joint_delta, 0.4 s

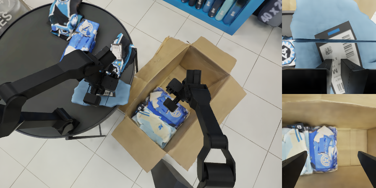R joints 30 131 94 -35 -13 -49, 412 -29 -5, 15 35 -93, 98 -17 10, 86. L joints -11 82 56 -64 5 62, 222 250 94, -1 -9 -100, -96 -27 3, 6. Camera 147 0 753, 21 14 -97, 55 -84 0

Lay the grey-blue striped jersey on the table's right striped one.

L508514520498499473494
